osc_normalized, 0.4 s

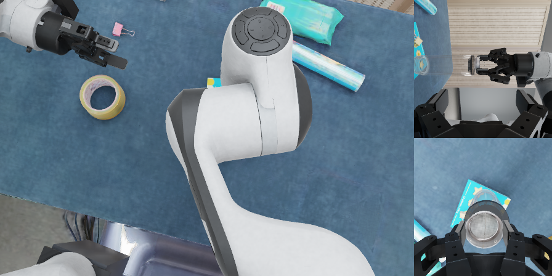R 474 12 274, 0 -1 -100, -67 74 -1, 45. L 479 267 279, 1 -100 0, 0 0 100, 85. Camera 243 -6 1086, 18 7 -98, 36 -93 0

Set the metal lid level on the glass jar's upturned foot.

[0.004, 0.002, -0.007, -0.010, -0.003, 0.005, -0.76, 0.000, 0.000, 0.000, 0.000, 0.000, 0.000, -0.99]
